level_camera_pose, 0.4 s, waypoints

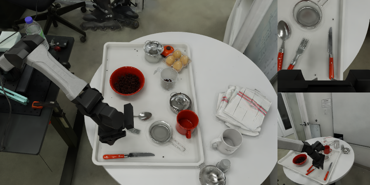R -110 936 354, 39 91 -13, 5 -17 -98, 35. Camera 1030, 0 85 52, 100 0 0
R473734338539591487505483402035

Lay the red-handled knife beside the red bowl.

R471736336539591486506482402034
